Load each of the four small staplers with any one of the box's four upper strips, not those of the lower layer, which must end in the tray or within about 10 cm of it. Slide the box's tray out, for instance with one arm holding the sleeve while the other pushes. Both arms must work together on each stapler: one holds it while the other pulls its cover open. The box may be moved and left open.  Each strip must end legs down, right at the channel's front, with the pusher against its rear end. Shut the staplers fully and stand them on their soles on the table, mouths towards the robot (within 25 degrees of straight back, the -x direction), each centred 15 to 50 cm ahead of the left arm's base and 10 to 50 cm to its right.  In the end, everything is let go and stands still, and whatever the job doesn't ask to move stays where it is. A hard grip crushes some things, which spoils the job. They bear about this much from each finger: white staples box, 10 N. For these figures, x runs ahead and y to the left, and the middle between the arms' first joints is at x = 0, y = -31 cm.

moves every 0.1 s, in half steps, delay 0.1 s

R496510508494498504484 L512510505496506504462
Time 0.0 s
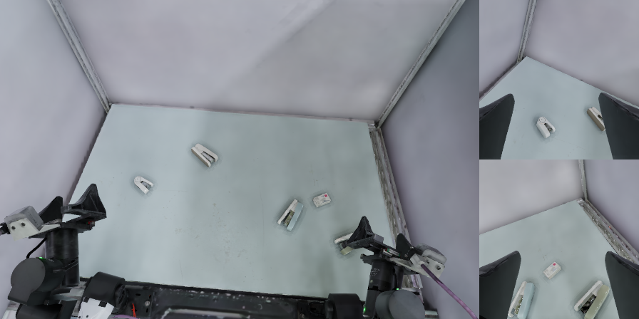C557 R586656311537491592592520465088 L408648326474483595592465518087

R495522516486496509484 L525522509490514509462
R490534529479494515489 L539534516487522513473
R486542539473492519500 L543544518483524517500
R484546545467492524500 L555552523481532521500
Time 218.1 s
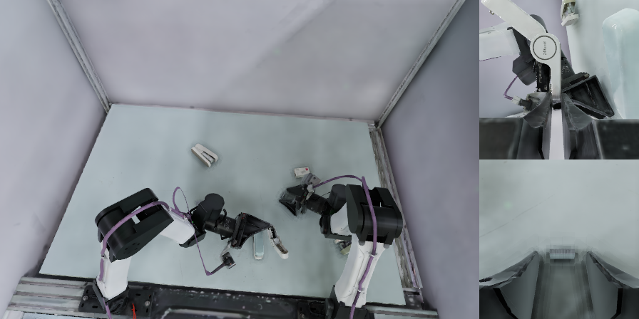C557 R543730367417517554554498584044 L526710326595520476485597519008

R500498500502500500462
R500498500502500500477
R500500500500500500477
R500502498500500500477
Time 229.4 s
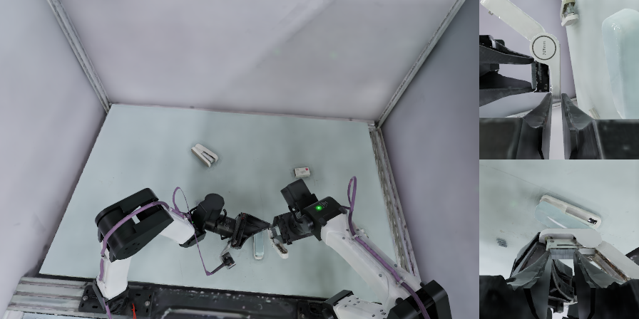C557 R532707322491597522529524408024 L526710326595520476484597519008

R496504500
R498506500
R498506500
R498506500
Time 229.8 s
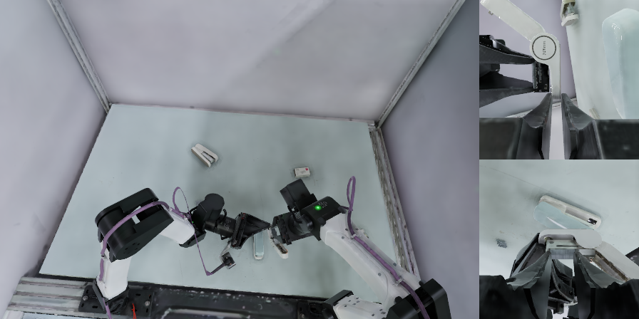C557 R532707322491597522529524407024 L526710326595520476484597519008

R500508498
R500508498
R500508498
R502510496
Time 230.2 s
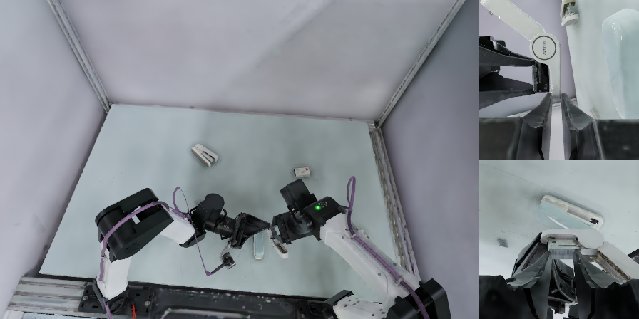C557 R531707323491597523529525408024 L526710326595520476484597519008

R502510496
R502510496
R502508494
R502508494
R502506494
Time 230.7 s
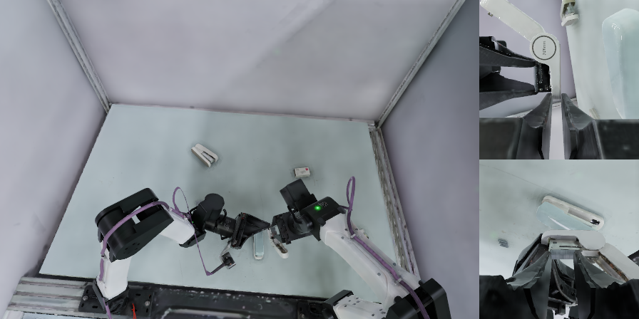C557 R531708323490597523529525408024 L526710326595520476484597519008

R502504494
R502504494
R502502494
R502502494
R502502494
R502502494
R502502494
R502500496
R502500496
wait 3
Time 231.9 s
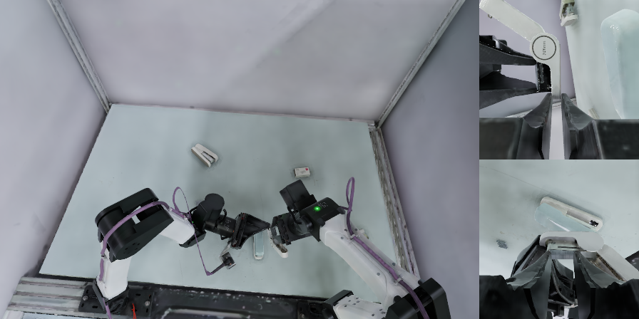C557 R531708323491597523529525408024 L526711326595520476484597519008

hold
hold
hold
R500500500498500500514
R500498500500500500508
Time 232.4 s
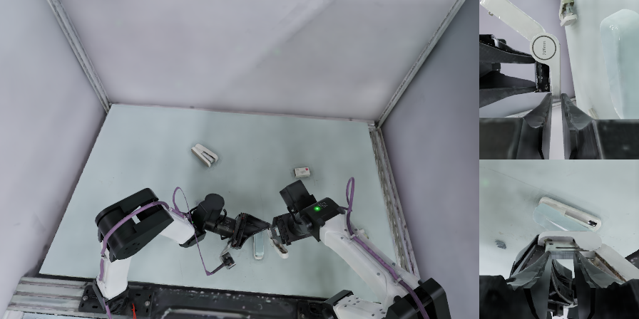C557 R531708322491597522529524407024 L526711326595520476484597519008

R500500502500500500508
R496498508
R496496508
R496498508
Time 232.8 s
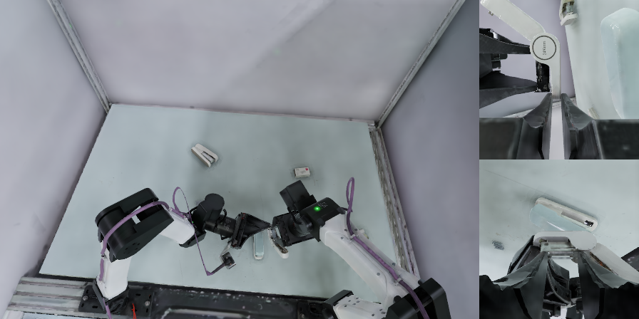C557 R532709321491597521530522407032 L526711326595520476484597519008

R496496508
R502488498500500500500
R507478490496500498500
R507466490
R507454490498500500500
R506454496
R504458498504498502500 L500506498
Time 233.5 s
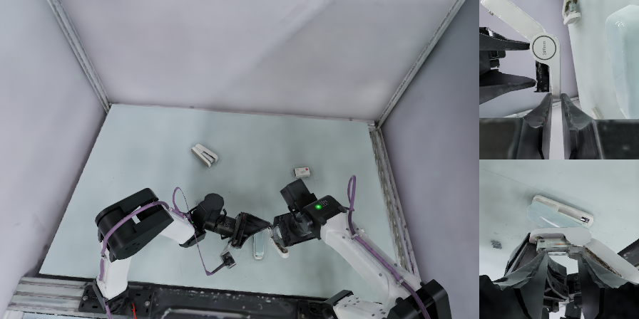C557 R533706320493598519530520407032 L527710326595519477486597520008

R504462494504494502518 L500506498
R504464492504488500518 L500506498
R503462490504480498514 L500506500
R503460490506472496500 L498506500
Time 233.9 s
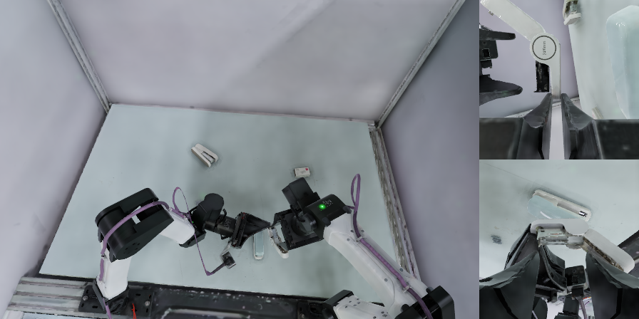C557 R533703319492598519532521407049 L527710326595519476486597520008

R503460488508464494500 L498506500
R505462484508458494500 L500504500
R505462484510452491500
R505464484510448491500
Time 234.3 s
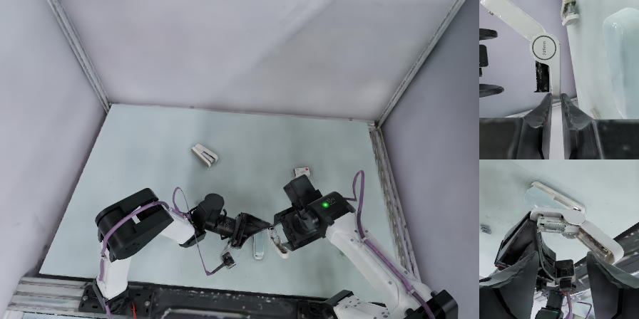C557 R534699318492598520545521413050 L526710326595520476485597519008

R503466482512444491500
R503470482512442491500
R503474482513440489500
R503474484513440489500
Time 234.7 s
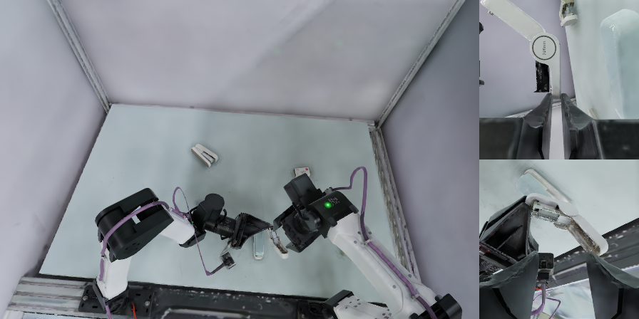C557 R534696315491598520565521427050 L526711326595520476484597519008

R501478486513440489500
R503478486513442489500
R503482488514442491500
R505482488516442491500
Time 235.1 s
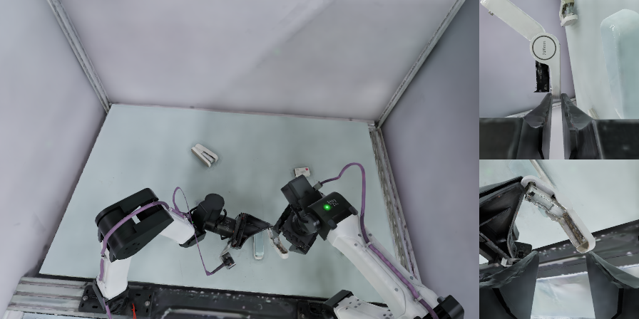C557 R535696312490597520583519448050 L526711326595520476484597519008

R505482490516442491500
R503486488516442491500
R503490488513442489500
R503494490513442489500
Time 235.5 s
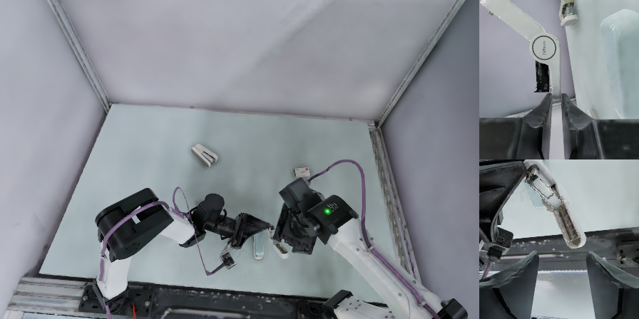C557 R535695310488597522594518472050 L526711326595520476484597519008

R503498490513442489500
R503502490516442491500
R503508490516442491500
R504514492516442491500
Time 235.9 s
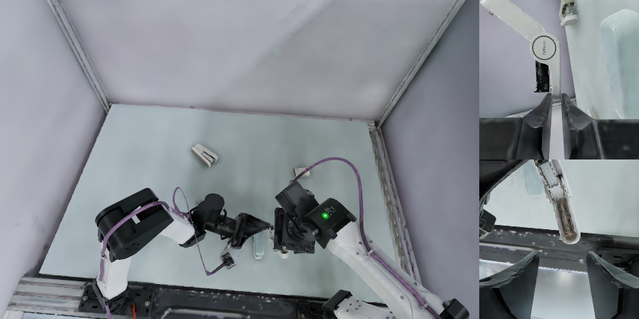C557 R535695308487597522599514498050 L526711326595520476484597519008

R500516494514448491500
R498518496514452493500
R496514498512462495500
R496512502512470499500
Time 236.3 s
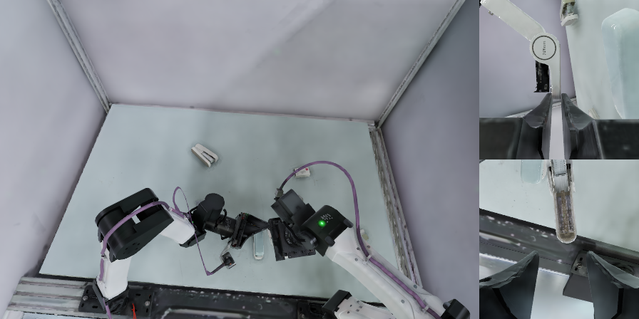C557 R536698305486597521597509523050 L526711326595520476484597519008

R491512513512482501500
R487516521510492503500
R487512521508498504500
R487512523506500504500
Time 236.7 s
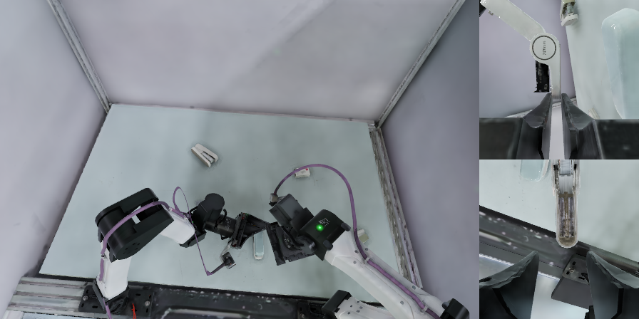C557 R536701305485596522595508530050 L526711326595520476484597519008

R491514521506500502500
R493516520
R493518518
R493518520504500502500
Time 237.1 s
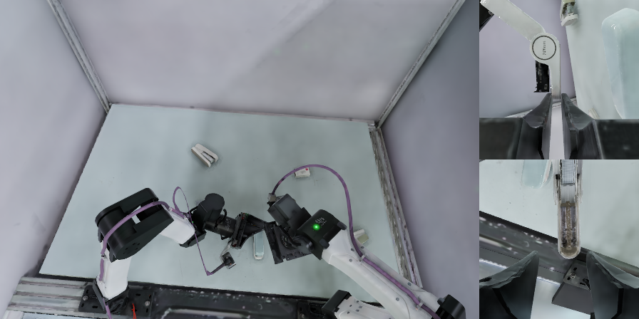C557 R535703306485596522595508530050 L526711326595520476484597519008

R493514518
R495512516
R497508514502500500500
R499506512
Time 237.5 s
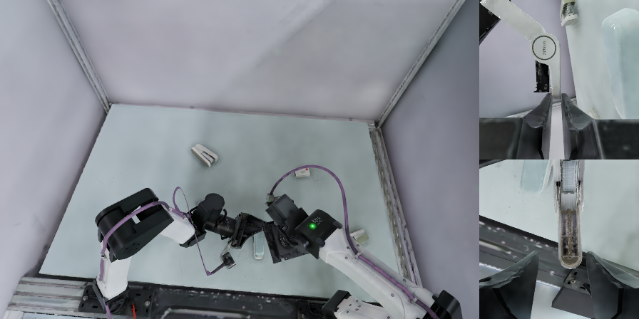C557 R534705307485596522595508531050 L526711326595520476484597519008

R499504512
R499502512
R499500512
R499500512
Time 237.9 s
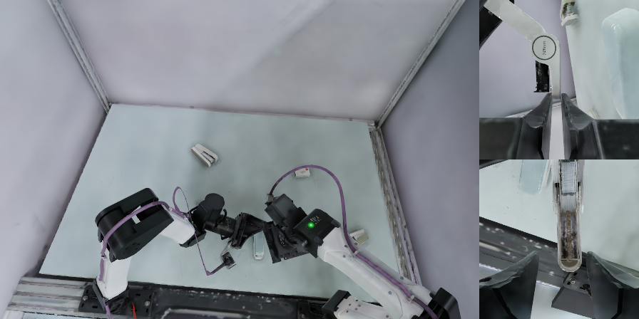C557 R534706307486597522595507530050 L526711326595520476484597519008

R499500510
R498500506
hold
hold
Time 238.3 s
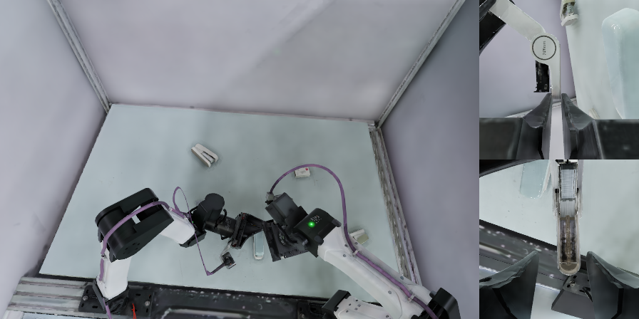C557 R534706308485596523595508531050 L526711326595520476484597519008

hold
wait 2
R496500498499494510500
R492498496495486520500
R502500500493490524500
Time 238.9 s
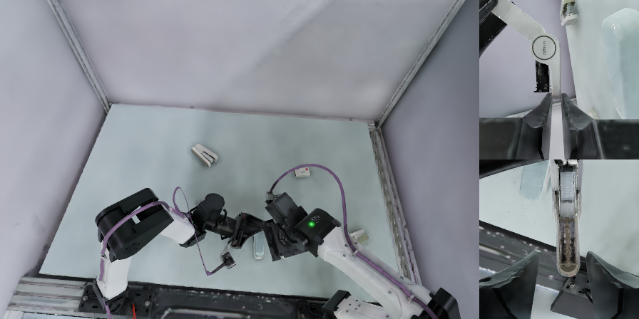C557 R534706309484596523595508531050 L527711326595520476484597519008

R508496502495494524500
R502494500497496518495
R494492494499494514495
R486492493499492510495
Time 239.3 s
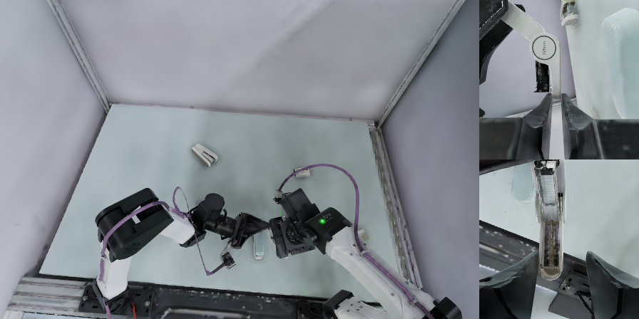C557 R537707310478595521594515530048 L527711326595520476484597519008

R486492493499494510494
R488492493498496508495
R488492493498496508494
R490494495500498506494
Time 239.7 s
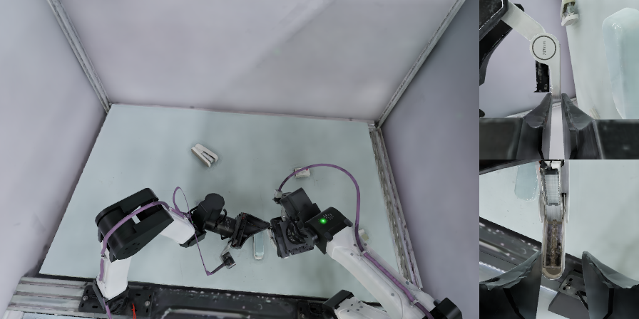C557 R537707310476595520593517531041 L527710326595520476484597519008

R492494496500498506495
R496496498500500504494
R498500498500500502494
R500502500500500500494
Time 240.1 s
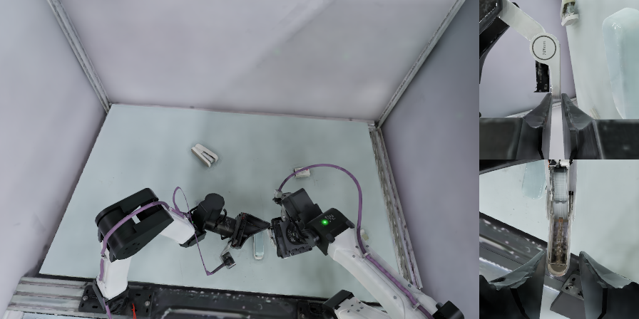C557 R536706309473594520593519532033 L527710326595520476484597519008

R500502500500500500494
R500500500500500498494
R500502500500500498494
R504502502500500498494
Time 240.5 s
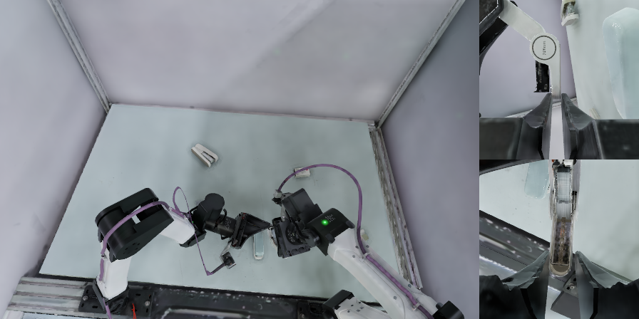C557 R535706309472594520592521533026 L527710326595520476484597519008

R504502502500502498494
R504502502500502498494
R504502500500500498495
R504502500500502498495
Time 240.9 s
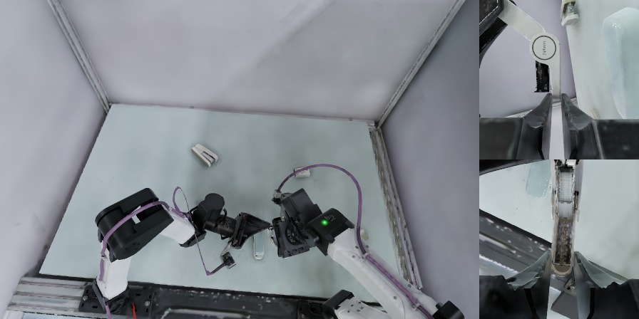C557 R535706309472594520592521533023 L527710326595520476484597519008

R506498502500500496507
R506496502
R506490506
R505484510
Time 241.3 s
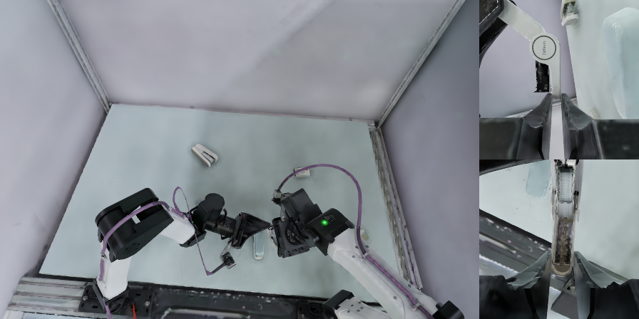C557 R535706309472594520592521533023 L527710326595520476484597519008

R501476522
R498468534
R494464544
R489464555506500502500 L498504496
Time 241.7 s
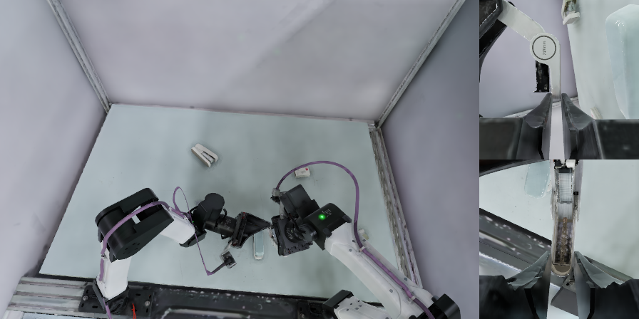C557 R535705310474595516593519533023 L527710327595519477485597520008

R483468561510500505500 L496508494
R478468569515500509500 L495508490496504502492
R474472576519500509500 L497508488496504502492
R470474582521500511500 L497508484496506502492
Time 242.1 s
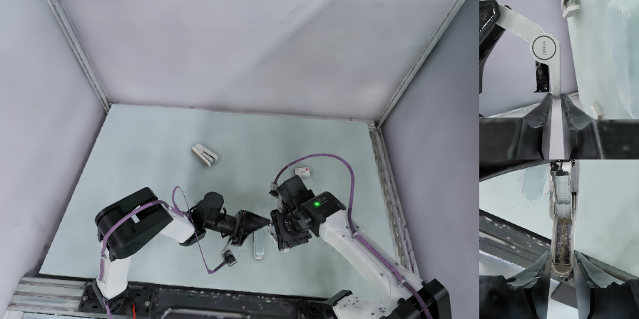C557 R535704313477597512593518532023 L526710329596520480485597520008

R467480586523500511500 L499508482496506502492
R463482590525500513500 L501504480496508502492
R461484590527502515500 L501500480498508500492
R461486590529502514500 L503494480500508496492
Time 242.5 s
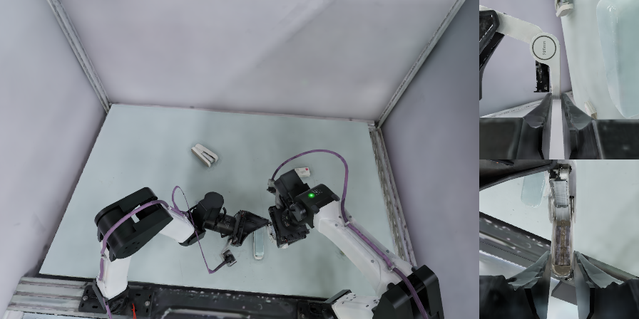C557 R534705315479597508593518531023 L526712329596522480481597518008

R461488590531502514500 L505488484502508494492
R463490592531502514500 L505484486504508494492
R465486590533502514500 L509480487504508492492
R467488588533502512500 L509478489506506492492
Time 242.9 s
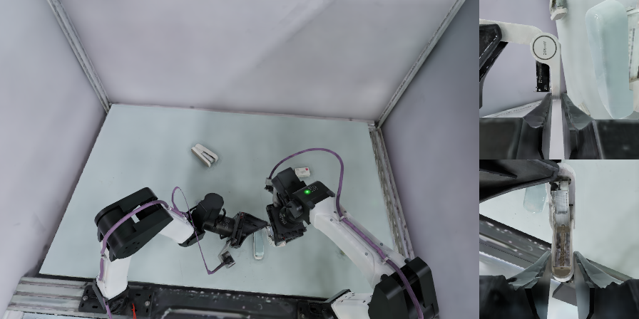C557 R533706317478597507593519532023 L525713328595523479480597516008

R470490578529504510500 L508478496506504492492
R478492567525504509500 L502484508506500494492
R479494561520504507500 L499488516504496496492
R489494549516502503500 L497496520502492500492
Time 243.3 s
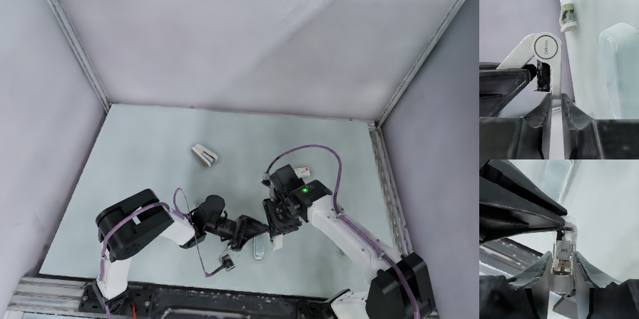C557 R530707322473595513592521533022 L527711324594520473485597518008

R496496538512502501500 L497504524500490502492
R500494530510502499500 L495508524498490504492
R502492528510502499500 L497508522498490506492
R501492526510502499500 L497510520498490506492
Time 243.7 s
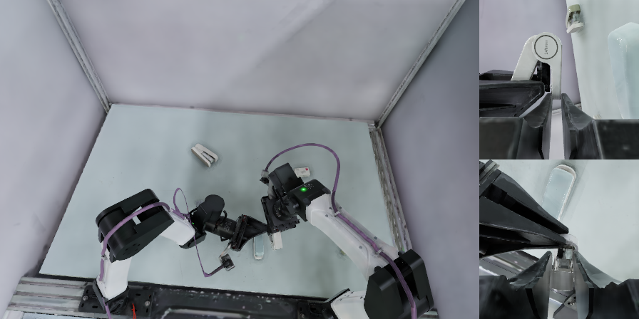C557 R528708325472595515592522533022 L527709323594518472487597520008

R501492526510502499500 L497510520498490506492
R501492524508502500500 L497510518498490506492
R501492522508502500500 L497510516498492506492
R501492516506502500500 L497510512498492506492
